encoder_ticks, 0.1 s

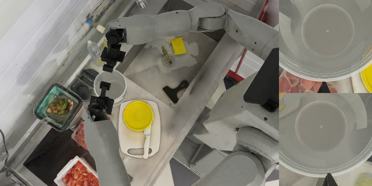R joints -63 -18 66 73 4 -26 81, 637 105 406, -12 41 -90, 93 37 5, 0. L joints 56 67 -67 -105 29 47 50, 569 256 401, 19 -37 -91, -93 -37 -4, 0. Camera 319 330 1499, 12 -18 -98, -82 -58 0
1331,1848,2797,2884,2099,1752,2972,0,2689,2809,1290,852,2374,2578,2617,0

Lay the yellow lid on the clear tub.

1347,1824,2798,2955,2100,1708,2968,0,2667,2853,1300,800,2399,2576,2594,0
